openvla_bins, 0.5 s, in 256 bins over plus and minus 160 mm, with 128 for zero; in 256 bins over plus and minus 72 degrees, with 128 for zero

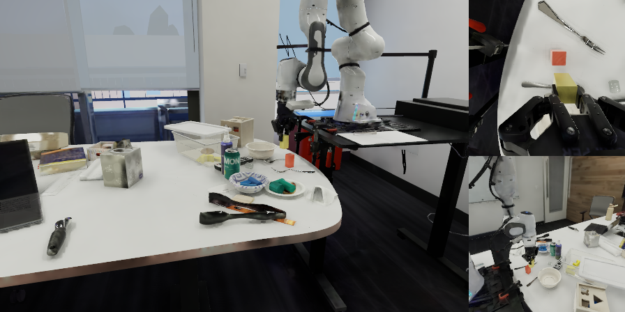R 224 -81 1370, 0 95 30, -83 17 -53, 29. Camera 476, 0 -95 -31

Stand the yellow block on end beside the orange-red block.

128 128 128 128 128 128 0
